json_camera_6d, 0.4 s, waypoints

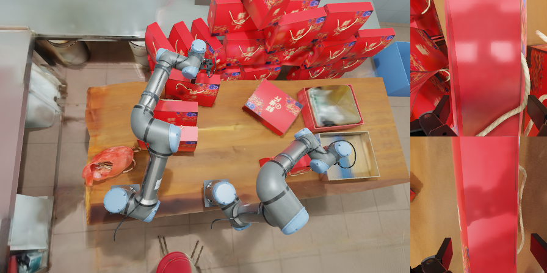R 609 136 1325, -14 25 96, 19 96 -22, 88. L -76 -381 1397, -14 25 96, -8 96 -26, 88. Camera 1515, 13 -25 -96
{"right": {"position": [0.609, 0.136, 1.325], "rotation": [0.973, -0.150, 0.178, 0.188, 0.957, -0.221], "gripper": 0.088}, "left": {"position": [-0.076, -0.381, 1.397], "rotation": [0.987, 0.113, 0.115, -0.080, 0.963, -0.259], "gripper": 0.088}}

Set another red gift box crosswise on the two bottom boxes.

{"right": {"position": [0.609, 0.136, 1.325], "rotation": [0.972, -0.150, 0.178, 0.188, 0.957, -0.221], "gripper": 0.088}, "left": {"position": [-0.080, -0.374, 1.421], "rotation": [0.987, 0.113, 0.115, -0.081, 0.964, -0.255], "gripper": 0.088}}
